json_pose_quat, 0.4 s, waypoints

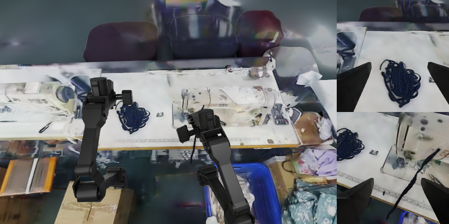R 217 -148 217, 66 20 -73, 32 -95 2, 73. L 349 209 281, 74 1 -67, 2 -100 0, 86. Camera -118 -40 973, 47 1 -88, -2 -100 -2
{"right": {"position": [0.217, -0.148, 0.217], "rotation": [0.049, -0.916, -0.156, -0.367], "gripper": 0.073}, "left": {"position": [0.349, 0.209, 0.281], "rotation": [0.002, -0.914, -0.009, -0.406], "gripper": 0.086}}

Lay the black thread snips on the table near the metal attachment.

{"right": {"position": [0.211, -0.213, 0.263], "rotation": [-0.008, -0.910, -0.077, -0.407], "gripper": 0.074}, "left": {"rotation": [0.003, -0.914, -0.009, -0.407]}}
